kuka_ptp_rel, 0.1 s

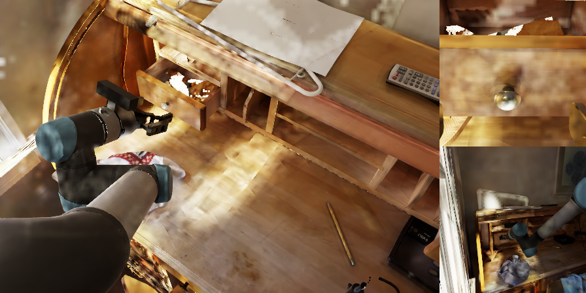R joints -145 -60 107 -191 -120 20, 575 422 218, 86 0 -50, 0 -100 0, 85. Camera 174 -54 911, 47 33 -82, 58 -82 0

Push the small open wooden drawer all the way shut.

PTP_REL {A1 -0.30, A2 0.60, A3 -0.57, A4 -0.12, A5 0.25, A6 -0.20}
